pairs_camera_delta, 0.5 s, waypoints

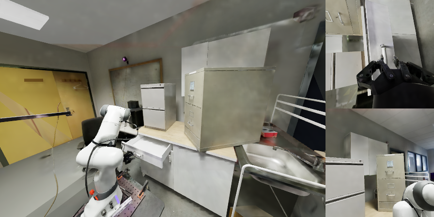R -306 521 993, 79 14 59, -21 98 5, 42. Camera 637, -4 -97 -23

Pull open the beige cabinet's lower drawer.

position x=-4 y=-126 z=-34 rotation rx=-0.1 ry=+0.1 rz=+0.1 grip=-1
